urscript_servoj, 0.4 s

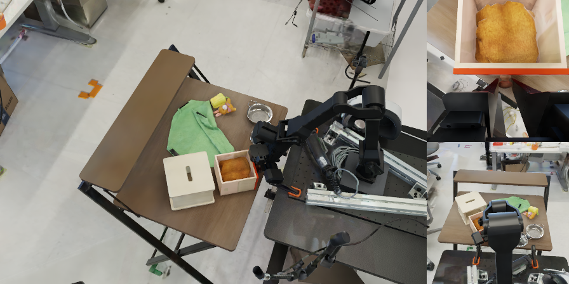R joints 12 106 45 -5 -10 -21, 345 106 51, 36 25 -90, 58 -82 0, 19. Camera 214 801 1297, 21 -50 -84, -92 -39 0
servoj([0.2166, 1.8496, 0.7792, -0.0785, -0.1733, -0.3591])
rq_move(199)

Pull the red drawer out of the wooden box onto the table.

servoj([0.2147, 1.8536, 0.7541, -0.0433, -0.1759, -0.3615])
rq_move(225)
